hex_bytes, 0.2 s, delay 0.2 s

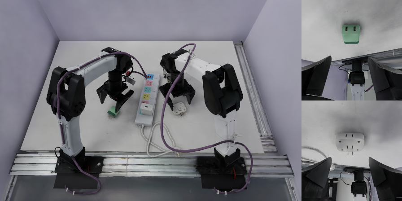R 123 782 420, 7 98 -18, 93 0 37, 87. L -204 755 406, -15 96 -23, 83 0 -56, 87. Camera 836, -2 87 49, 100 2 0

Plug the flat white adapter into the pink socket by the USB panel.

80A801850800800800000800800800800800800002
